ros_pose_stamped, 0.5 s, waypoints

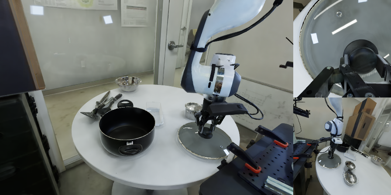R 361 -2 63, -1 -1 -100, 46 89 -1, 46. Camera 42 555 515, 73 -51 -45, -56 -83 3
pose: {position: {x: 0.3615, y: -0.0021, z: 0.0634}, orientation: {x: -0.239, y: -0.971, z: 0.005, w: 0.002}}
gripper: {position: 0.0464}

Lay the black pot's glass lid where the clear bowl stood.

pose: {position: {x: 0.3627, y: 0.0030, z: 0.0615}, orientation: {x: -0.242, y: -0.970, z: 0.004, w: 0.002}}
gripper: {position: 0.0059}
